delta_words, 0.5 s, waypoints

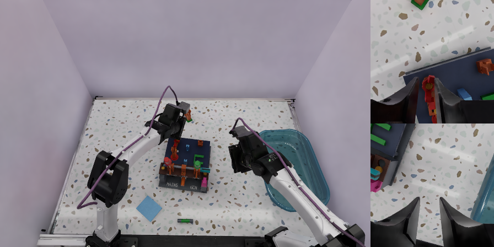R 197 816 369, -17 82 55, 95 0 31, 29. L -41 880 554, 28 75 60, 91 0 -42, 23. Camera 996, -1 83 56, 100 1 0

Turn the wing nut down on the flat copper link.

R right 0 open 1 L down 3 near 3 tipaway 0 open 1
